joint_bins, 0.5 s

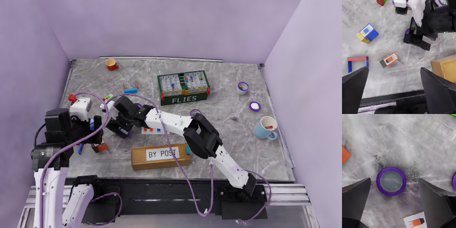R joints 59 139 115 -23 -7 -9, 302 223 55, 25 64 -73, 94 -35 1, 80. L joints 4 38 54 -57 11 9, 195 296 237, 75 -13 -64, -17 -99 0, 85. Camera -164 16 965, 51 -3 -86, -1 -100 2

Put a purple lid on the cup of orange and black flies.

128 129 126 131 129 128 234 128 128 128 128 128 128 244
